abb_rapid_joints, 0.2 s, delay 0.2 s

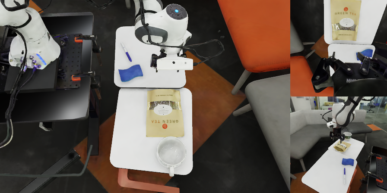R joints -21 30 8 -125 -11 154 -93, 541 -120 156, -1 -2 -100, -100 5 1, 88. Camera 400 -722 1098, 3 45 -89, 100 -7 0
MoveAbsJ [-21.1,30.2,7.8,-124.6,-11.2,154.1,-92.9], vmax, fine, tool0;
g_MoveTo 87.8;

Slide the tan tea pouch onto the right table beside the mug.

MoveAbsJ [-21.5,30.0,8.3,-125.8,-9.8,155.1,-93.5], vmax, fine, tool0;
g_MoveTo 87.5;
